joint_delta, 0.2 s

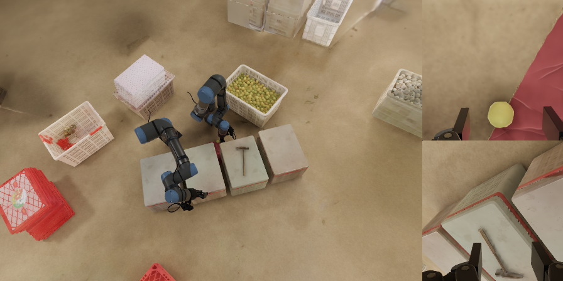R joints -109 -121 -57 -92 127 47, 709 -259 500, 6 60 -80, -78 -46 -41, 43. L joints -82 -109 -159 -12 89 -51, 244 164 60, -15 -8 -99, 94 -31 -11, 62. Camera 1175 -363 2165, -41 19 -89, 54 84 -7

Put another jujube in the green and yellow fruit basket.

R500500500500500500499 L477475490527496498501
